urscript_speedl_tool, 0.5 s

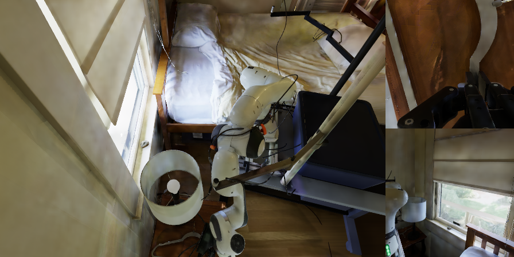R 88 1246 184, -27 95 13, 34 -3 94, 11. Camera 991, 0 78 62, 100 0 0

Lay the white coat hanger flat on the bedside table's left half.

speedl(in_tool([0.000, 0.000, -0.001, 0.00, 0.00, 0.00]), a=5)
rq_move(255)
